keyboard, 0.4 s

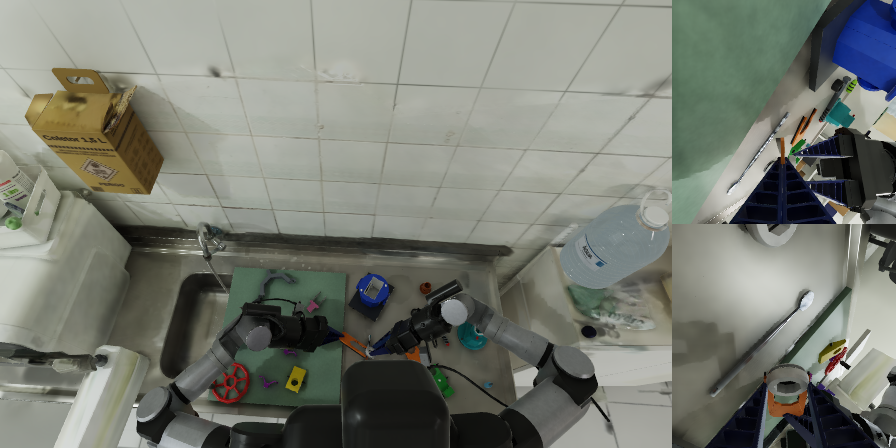R 95 1111 191, -71 63 -31, -32 -68 -66, 35. L -1 1113 232, 81 57 10, 44 -72 53, 3. Camera 1170, -1 88 48, 100 1 0

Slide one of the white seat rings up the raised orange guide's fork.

R> a3 f3 s1 i1 e1 j1 x35 L> x3
